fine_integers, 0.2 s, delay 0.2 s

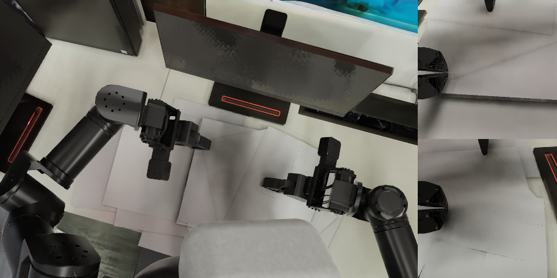R 290 -68 27, 3 58 -81, -4 -81 -58, 0. L 356 109 26, 2 -47 -88, -2 88 -47, 0. Camera 146 54 1129, 21 5 -98, 22 -98 0
28961,-6787,2658,-25217,680,-196,0,35556,10897,2615,-291,30350,-7662,0

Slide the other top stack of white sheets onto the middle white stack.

28907,-5633,2593,-25346,698,-143,0,35351,11009,2288,-335,30418,-7570,0
